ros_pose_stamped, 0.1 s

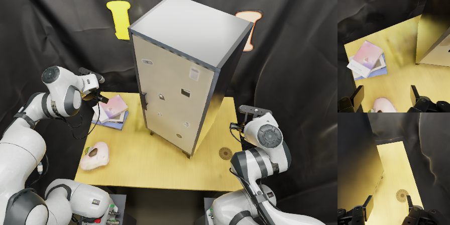R 327 -363 562, 55 -12 -83, -21 -98 0, 58. L 472 337 552, 39 -16 -90, -41 -91 -2, 78. Camera -132 -26 1382, 54 1 -84, 3 -100 1
right_pose: {position: {x: 0.3271, y: -0.3635, z: 0.5620}, orientation: {x: 0.950, y: -0.102, z: 0.292, w: 0.033}}
right_gripper: {position: 0.0585}
left_pose: {position: {x: 0.4723, y: 0.3367, z: 0.5516}, orientation: {x: 0.954, y: -0.207, z: 0.215, w: 0.038}}
left_gripper: {position: 0.0784}

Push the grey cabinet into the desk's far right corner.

right_pose: {position: {x: 0.3210, y: -0.3404, z: 0.5635}, orientation: {x: 0.948, y: -0.106, z: 0.299, w: 0.034}}
right_gripper: {position: 0.0582}
left_pose: {position: {x: 0.5736, y: 0.3032, z: 0.5290}, orientation: {x: 0.918, y: -0.351, z: 0.174, w: 0.062}}
left_gripper: {position: 0.0744}
